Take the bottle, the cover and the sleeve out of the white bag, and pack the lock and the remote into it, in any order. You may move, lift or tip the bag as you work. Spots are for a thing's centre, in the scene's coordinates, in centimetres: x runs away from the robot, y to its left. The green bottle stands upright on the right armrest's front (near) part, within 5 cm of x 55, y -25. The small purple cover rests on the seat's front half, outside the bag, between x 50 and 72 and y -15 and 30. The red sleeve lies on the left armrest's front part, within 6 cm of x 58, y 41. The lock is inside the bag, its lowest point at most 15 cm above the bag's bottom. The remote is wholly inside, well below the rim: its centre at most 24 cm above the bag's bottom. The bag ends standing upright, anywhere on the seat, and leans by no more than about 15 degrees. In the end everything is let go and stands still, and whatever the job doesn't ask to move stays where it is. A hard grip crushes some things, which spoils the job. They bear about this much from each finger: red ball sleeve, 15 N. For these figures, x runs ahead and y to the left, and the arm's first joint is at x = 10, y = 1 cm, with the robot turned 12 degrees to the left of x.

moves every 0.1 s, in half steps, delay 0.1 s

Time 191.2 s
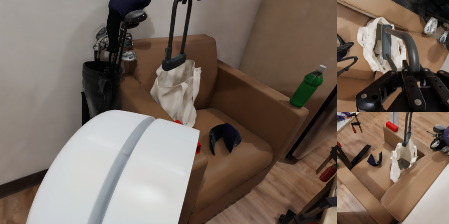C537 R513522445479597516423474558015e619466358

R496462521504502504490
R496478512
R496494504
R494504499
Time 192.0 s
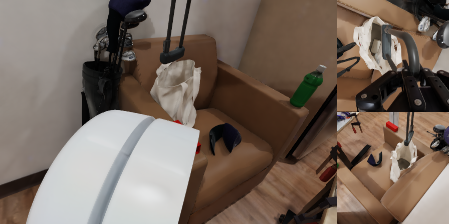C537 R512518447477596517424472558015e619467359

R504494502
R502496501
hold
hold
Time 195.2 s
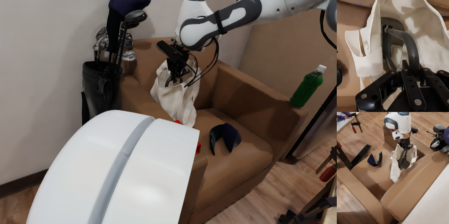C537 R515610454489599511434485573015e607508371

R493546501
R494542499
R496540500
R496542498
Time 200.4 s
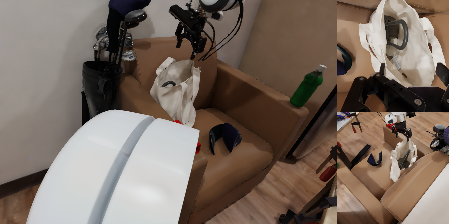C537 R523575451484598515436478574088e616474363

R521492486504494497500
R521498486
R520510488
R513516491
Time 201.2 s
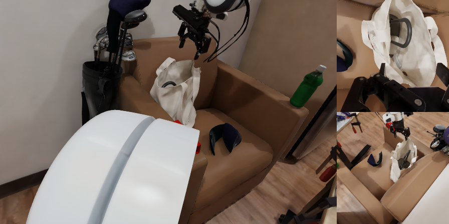C537 R527574449485598516434478572088e617471361

R494500504
R494500504
R496500504
R495500506
R496500504
R496500504
R496502503
R498504504
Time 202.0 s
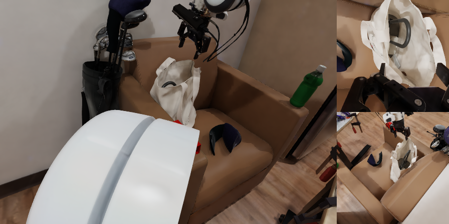C537 R526573449485597517434477572088e617471361

R499504502
R499504502
hold
hold
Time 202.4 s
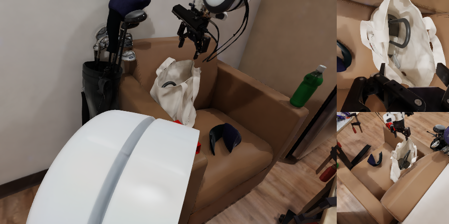C537 R526573450485597517434477571088e617471362

hold
hold
hold
hold
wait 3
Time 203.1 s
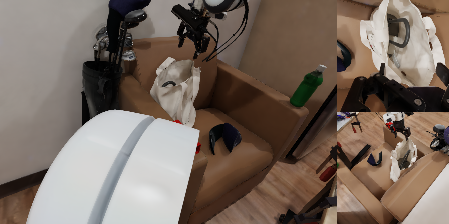C537 R526573450485597517434477572088e617472362

hold
hold
hold
hold
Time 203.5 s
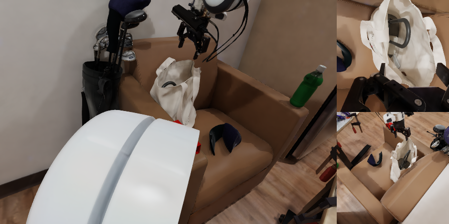C537 R526574450485597517434478572088e617472362

hold
hold
hold
hold
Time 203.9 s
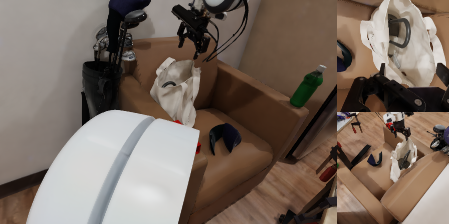C537 R526574450485597517434478572088e617472362

done
